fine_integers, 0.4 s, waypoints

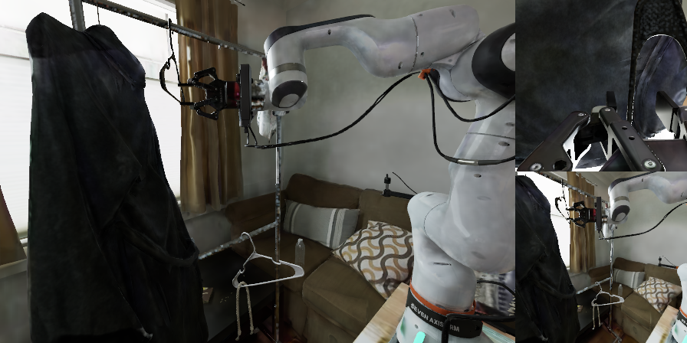R 505 420 970, 40 92 -2, -3 3 100, 44. Camera -88 610 867, 79 -59 -18, -60 -80 -1
50541,41965,97000,3768,20072,19576,4434

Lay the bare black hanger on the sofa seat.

53452,45533,98600,3885,19801,19664,0
